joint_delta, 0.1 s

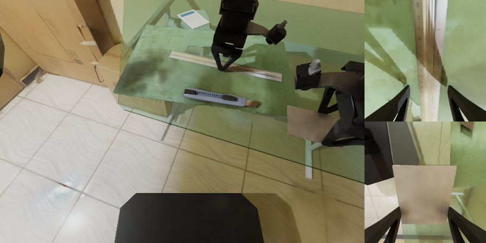R joints -112 63 117 -139 -91 0 78, 353 -229 62, -1 0 -100, 95 -30 0, 65. L joints 98 2 -112 65 89 -44 -66, 574 -85 20, 2 -1 -100, -95 32 -2, 54. Torso joints 180. Base. Camera 218 26 312, 50 0 -87, 0 -100 0

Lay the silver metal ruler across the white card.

R500500500500500500500490 L497500499500498500501501 B500500500
